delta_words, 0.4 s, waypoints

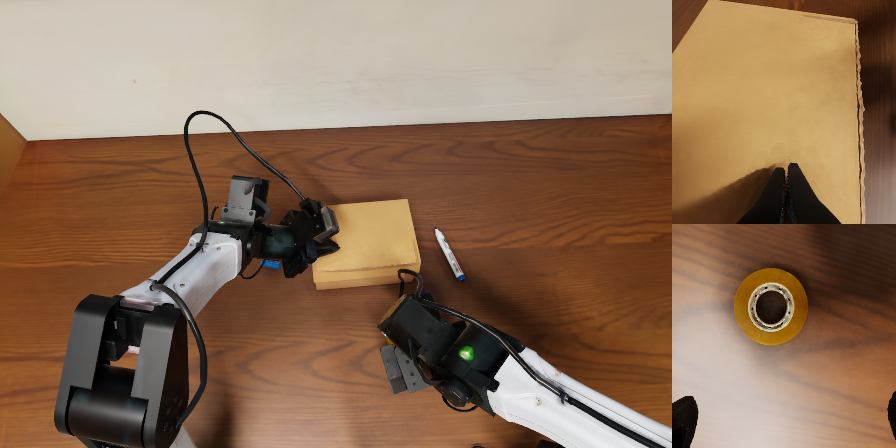R 126 708 156, -2 96 28, 95 -8 31, 92. L -22 678 338, 81 56 19, 24 -1 -97, 0. Camera 792, -2 87 49, 100 2 0

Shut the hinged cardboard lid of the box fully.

R left 16 up 21 away 9 tipaway 2 tipleft 5 open 1 L left 1 down 9 near 7 tipnear 1 tipleft 1
